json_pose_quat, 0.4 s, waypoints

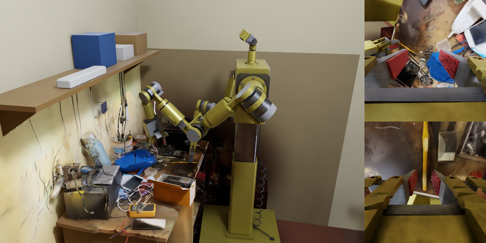R 325 -7 30, 13 9 -99, 11 -99 -7, 30. L 479 180 192, -11 -39 -91, 77 55 -32, 60. Camera 126 1768 928, 13 -93 -34, -99 -14 0
{"right": {"position": [0.325, -0.007, 0.030], "rotation": [0.039, -0.995, -0.054, -0.069], "gripper": 0.030}, "left": {"position": [0.479, 0.180, 0.192], "rotation": [0.038, 0.426, 0.881, -0.203], "gripper": 0.060}}

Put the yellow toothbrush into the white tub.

{"right": {"position": [0.325, -0.008, 0.025], "rotation": [0.040, -0.995, -0.054, -0.070]}, "left": {"gripper": 0.062}}
